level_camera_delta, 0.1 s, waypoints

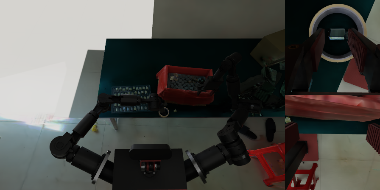R 467 1061 584, 0 100 2, 100 0 0, 86. L 183 1262 538, 29 95 11, 36 0 -93, 34. Camera 1301, 1 88 48, 100 -1 0

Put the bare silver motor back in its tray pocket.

R500500500 L501501500500501500499
